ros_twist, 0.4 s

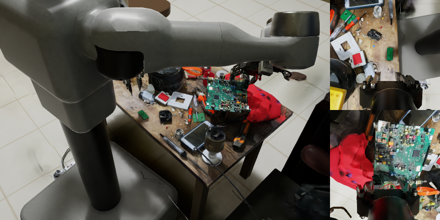R 568 -231 126, 14 34 -93, -60 78 20, 74. L 289 76 92, -2 -13 -99, -98 17 0, 38. Camera -325 -591 947, 52 44 -73, 64 -77 0

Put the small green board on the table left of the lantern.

right_twist: {linear: {x: 0.076, y: -0.047, z: 0.008}, angular: {x: 0.00, y: -0.01, z: -0.08}}
right_gripper: {position: 0.033}
left_twist: {linear: {x: -0.033, y: -0.100, z: -0.071}, angular: {x: -0.01, y: 0.00, z: -0.06}}
left_gripper: {position: 0.037}
